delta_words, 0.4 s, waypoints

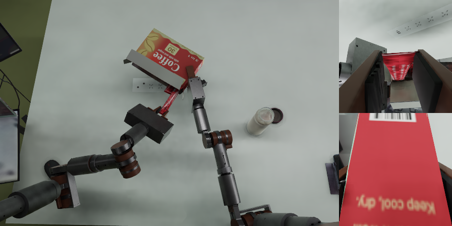R 76 1010 562, -19 -1 98, 1 100 2, 42. L -31 998 388, 39 67 63, -84 -2 54, 24. Camera 1191, 0 93 36, 100 0 0

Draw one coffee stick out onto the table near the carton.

R right 0 tipaway 0 close 2 L left 18 down 1 near 25 tipaway 0 close 3
